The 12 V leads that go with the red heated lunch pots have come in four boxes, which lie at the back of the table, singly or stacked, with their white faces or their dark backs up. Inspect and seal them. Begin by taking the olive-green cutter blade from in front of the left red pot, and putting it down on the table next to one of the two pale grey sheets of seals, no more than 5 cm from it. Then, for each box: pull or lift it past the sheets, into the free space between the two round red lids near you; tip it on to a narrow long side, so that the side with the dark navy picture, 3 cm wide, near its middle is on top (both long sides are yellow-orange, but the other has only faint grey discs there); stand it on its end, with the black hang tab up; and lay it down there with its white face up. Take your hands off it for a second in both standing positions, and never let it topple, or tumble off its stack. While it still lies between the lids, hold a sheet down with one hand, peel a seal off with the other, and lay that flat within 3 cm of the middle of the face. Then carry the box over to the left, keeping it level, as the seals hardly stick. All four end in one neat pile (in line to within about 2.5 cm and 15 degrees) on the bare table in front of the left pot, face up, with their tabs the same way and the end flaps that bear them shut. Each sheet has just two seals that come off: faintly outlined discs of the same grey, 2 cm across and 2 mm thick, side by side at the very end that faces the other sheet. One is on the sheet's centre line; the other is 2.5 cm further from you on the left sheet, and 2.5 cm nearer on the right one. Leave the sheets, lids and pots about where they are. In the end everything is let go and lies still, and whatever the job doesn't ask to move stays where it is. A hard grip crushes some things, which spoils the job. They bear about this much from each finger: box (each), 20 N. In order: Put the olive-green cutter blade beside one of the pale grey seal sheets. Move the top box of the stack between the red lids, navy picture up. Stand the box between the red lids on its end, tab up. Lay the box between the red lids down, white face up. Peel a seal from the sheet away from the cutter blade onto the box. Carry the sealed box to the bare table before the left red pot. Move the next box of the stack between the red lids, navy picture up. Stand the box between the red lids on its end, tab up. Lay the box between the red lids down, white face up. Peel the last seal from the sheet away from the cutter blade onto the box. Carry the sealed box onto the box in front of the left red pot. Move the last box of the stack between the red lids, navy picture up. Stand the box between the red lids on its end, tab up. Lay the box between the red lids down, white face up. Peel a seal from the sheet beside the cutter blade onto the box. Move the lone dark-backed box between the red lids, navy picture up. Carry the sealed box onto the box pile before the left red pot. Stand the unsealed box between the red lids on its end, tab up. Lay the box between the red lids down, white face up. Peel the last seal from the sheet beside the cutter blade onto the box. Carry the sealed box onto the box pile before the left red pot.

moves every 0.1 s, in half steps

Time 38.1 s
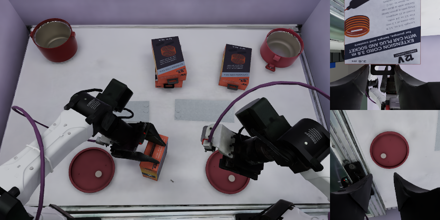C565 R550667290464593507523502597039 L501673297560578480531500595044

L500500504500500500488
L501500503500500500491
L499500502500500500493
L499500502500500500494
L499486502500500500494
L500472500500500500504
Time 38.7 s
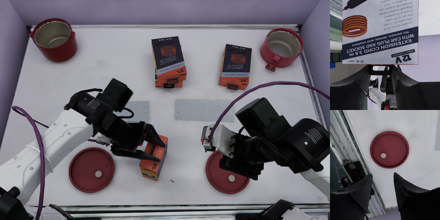C565 R551667290464593507523502597039 L501672297560578480531500595039

L505460494508506506500
L508452488517514511500
L511460474536528523500
L512472459550540534500
L506492452564548546500
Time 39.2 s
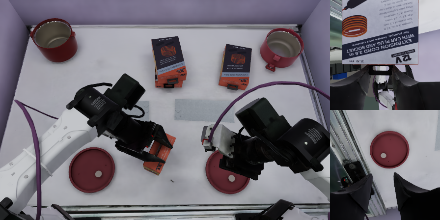C565 R551667290464593507523502597039 L504665295554583484541490590039

L498504454573550550500
L487522464579552551500
L479532476584550551500
L471544487588552551500
L466550496592552549500
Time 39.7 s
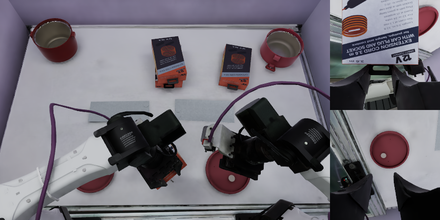C565 R551667290464593507523502597039 L507670281524597508579475556039

L458568508593552547500
L453582517596552546500
L454592533596554544500
L460592543598554541500
L467590553596552535500
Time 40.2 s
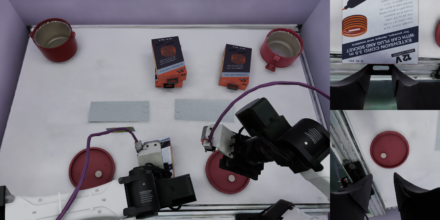C565 R551667290464593507523502597039 L499691276506589544599488510039

L470584559593550529500
L484562559580540520500
L495544558566530511500
R502502505 L509526549548516502500
R504504511501502503500 L511522541537508498500
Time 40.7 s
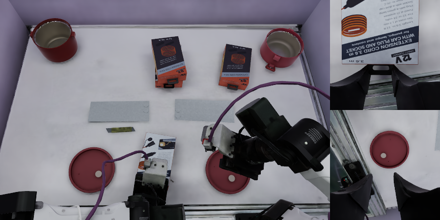C565 R551667290464593507524502597039 L495705281510573568599502484039

R511516544505508512494 L505518534528502498500
R517528573510512521494 L500518527522500500500
R514546615517516533488 L495512522520500501500
R503554640523516543492 L492508521517500502500
R479556662528514550490 L488500519517500502500
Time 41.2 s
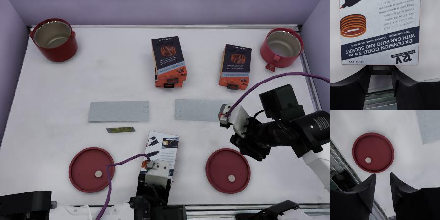C565 R559674305457589519543502590026 L497709282512570570599500483039

R460556677533514555495 L487498518516500504500
R438552684536514557491 L485496517516500504520
R424544686540518558494 L485496517515498505520
R415534677539522556495 L484496519515498505517
R413524669540524554500 L485494517513498505500
